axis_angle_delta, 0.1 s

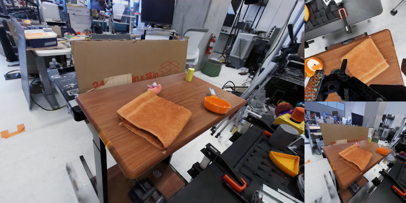R 402 187 305, -6 5 -100, 29 96 3, 87. Camera 264 423 277, 63 -57 -52, -60 -79 14

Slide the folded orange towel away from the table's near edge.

position: 7.1 1.0 -11.0; rotation: -0.30 -0.39 -0.87 2.8
